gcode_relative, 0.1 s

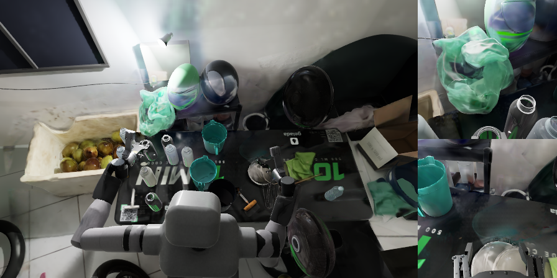R 468 -325 243, 79 20 -58, 26 -96 1, 70. L 534 359 230, 81 -19 -55, -22 -98 1, 37. Camera -93 -30 1448, 48 2 -87, 4 -100 0

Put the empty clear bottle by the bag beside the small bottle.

T2 G91 G1 X-12.6 Y-11.6 Z1.4 A-0.7 B-1.1 C-3.4 S0.0
